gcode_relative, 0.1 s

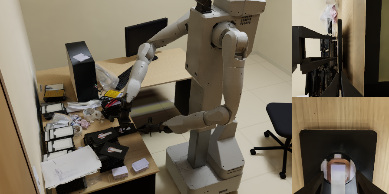R 617 -21 29, 18 0 -98, 0 -100 0, 45. L 519 13 15, 94 -33 -8, -9 0 -100, 3. Base. Head 0 50. Camera 1000 1489 1349, -28 -77 -56, -94 34 0

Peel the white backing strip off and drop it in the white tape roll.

T1 G91 G1 X1.1 Y-0.2 Z-1.6 A-0.1 B-0.2 C-0.1 S41.7
T2 G91 G1 X0.0 Y0.0 Z0.0 A0.0 B0.0 C0.0 S0.0
